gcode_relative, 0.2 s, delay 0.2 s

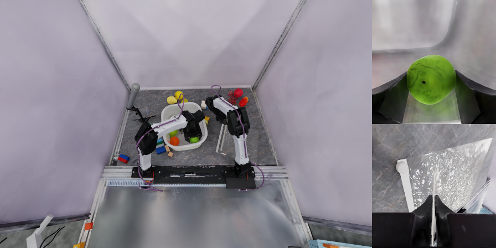R 346 -257 62, 0 -63 -78, -22 -76 61, 3. L 203 -15 96, 6 -12 -99, 20 -97 13, 63. Camera -165 11 957, 49 3 -87, 1 -100 -3

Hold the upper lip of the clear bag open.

T1 G91 G1 X0.5 Y1.4 Z3.9 A0.7 B-0.2 C4.0 S0.0
T2 G91 G1 X5.8 Y-3.4 Z14.1 A-1.8 B-2.2 C-0.8 S22.2
